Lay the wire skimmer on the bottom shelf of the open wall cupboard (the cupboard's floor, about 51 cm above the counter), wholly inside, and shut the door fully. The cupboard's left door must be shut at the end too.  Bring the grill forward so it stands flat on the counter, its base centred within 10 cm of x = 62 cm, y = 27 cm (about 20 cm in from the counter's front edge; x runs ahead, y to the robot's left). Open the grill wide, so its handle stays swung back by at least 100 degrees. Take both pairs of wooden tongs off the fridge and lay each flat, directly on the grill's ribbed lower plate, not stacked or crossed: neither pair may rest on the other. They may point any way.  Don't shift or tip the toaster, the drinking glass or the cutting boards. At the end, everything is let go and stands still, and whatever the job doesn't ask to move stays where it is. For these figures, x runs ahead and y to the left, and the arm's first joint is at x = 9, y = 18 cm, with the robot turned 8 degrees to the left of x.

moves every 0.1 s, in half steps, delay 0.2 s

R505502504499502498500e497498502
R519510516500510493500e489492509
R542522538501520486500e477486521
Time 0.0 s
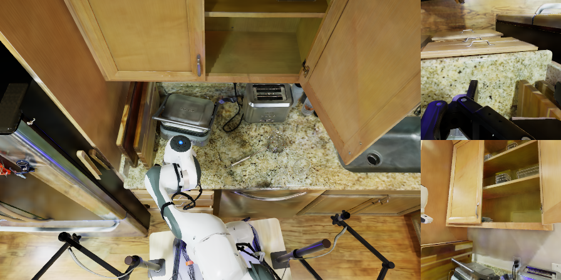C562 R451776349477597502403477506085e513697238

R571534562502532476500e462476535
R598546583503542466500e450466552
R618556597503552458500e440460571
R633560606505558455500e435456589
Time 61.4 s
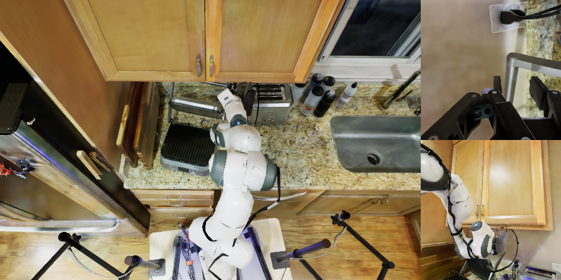C562 R521773465499548588488587452037e516695319

R460436327468522501514
R440434324461522505500
R421434324460516511500
R417432326461516512500
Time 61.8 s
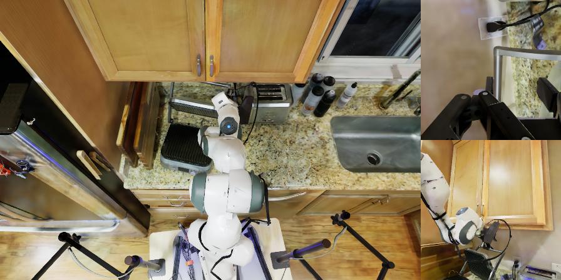C562 R514765445506563577482577439052e503686294

R411434334465512519500
R399438346469508526500e485522326
R385444361473502533500e518524353
R379448375476496538500
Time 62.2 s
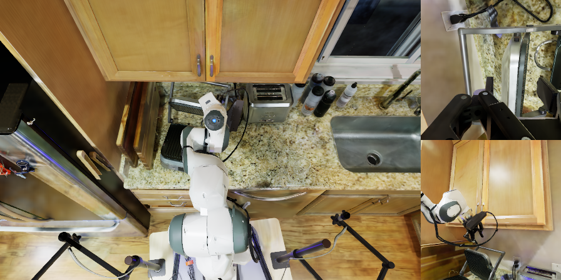C562 R501757424504577563476562426052e495685272

R371454389480490545500
R366458399481486549500
R363460406482484551500
R360460409484482550500
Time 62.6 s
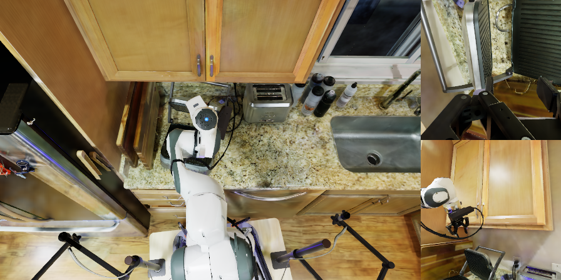C562 R480751406485584552470546416052e498688256

R360458412484480550500
R361456414484478550500e581512479
R362456415485478552500e585510490
R362456415484478554500
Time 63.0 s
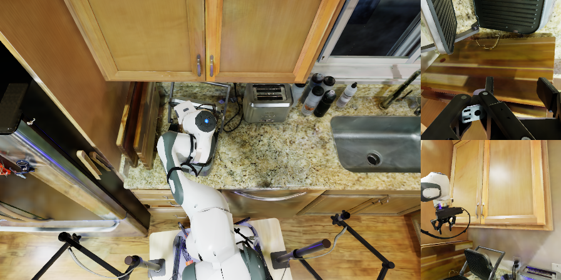C562 R457747392460582540470529409052e506690250

R362460415483478557500
R365462416484478559500
R364464419485478563500
R366466422486478565500
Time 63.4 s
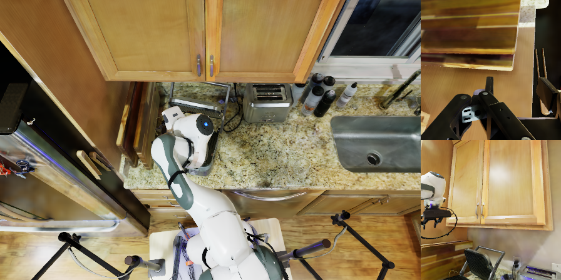C562 R433741378433570525477513404052e516691250

R370468432488482568500
R374472439488484568500
R383480450488488566500
R392488461490490560500
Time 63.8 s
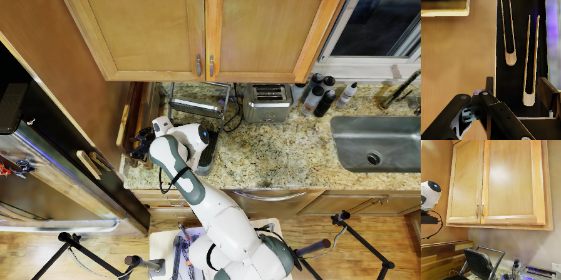C562 R410734363410542509489499401052e524691255

R414496478492492549500
R429500487493494539500
R459502502496498524500
R481504511497500511500
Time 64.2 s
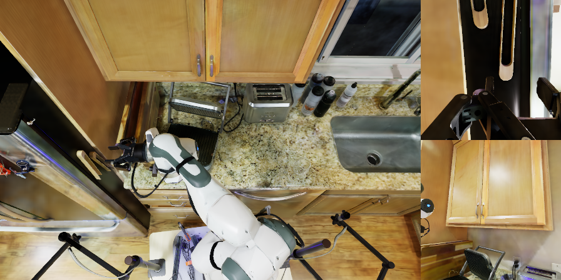C562 R394732355401514501498493400052e527689264

R496502516
R500498516
R502498515
R502498515
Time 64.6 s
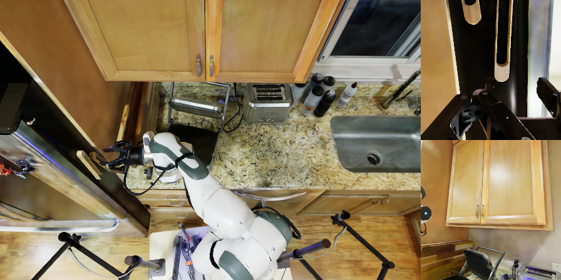C562 R392732354400510500499492400052e525688267

R501500513
R499502510
R497504507
R496504505
